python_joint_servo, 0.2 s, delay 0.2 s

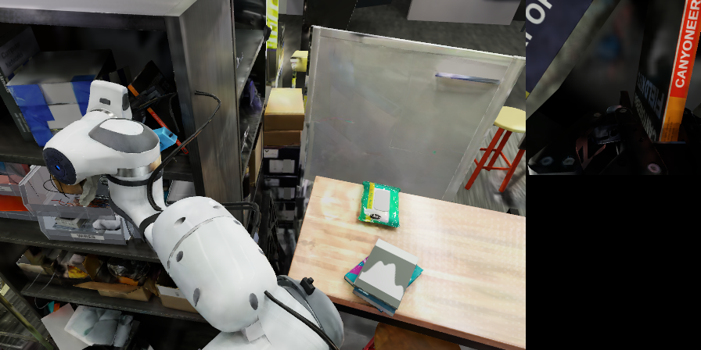R joints 28 -11 3 -100 -81 131 48, 638 210 659, 94 -32 -12, 19 79 -58, 32. Camera -140 39 1052, 75 -9 -66, -12 -99 0
arm.servo_j([0.484, -0.197, 0.050, -1.747, -1.419, 2.286, 0.843])
arm.gripper.move(0.032)

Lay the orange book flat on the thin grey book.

arm.servo_j([0.460, -0.274, 0.026, -1.885, -1.415, 2.365, 1.038])
arm.gripper.move(0.023)
